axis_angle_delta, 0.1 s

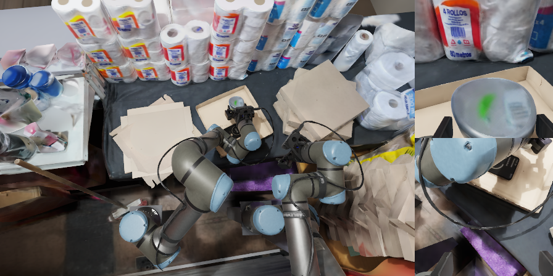R 278 -362 257, 26 19 -95, 76 -64 8, 88. L 586 -209 74, 85 9 -52, 10 -99 0, 87. Camera 67 0 1205, 29 -4 -96, -4 -100 3

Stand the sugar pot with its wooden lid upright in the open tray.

right position: 0.0 0.0 0.0; rotation: 0.22 -0.92 0.32 0.1
left position: -0.7 -0.1 1.6; rotation: -0.42 -0.90 0.13 0.2; gripper: 8.8
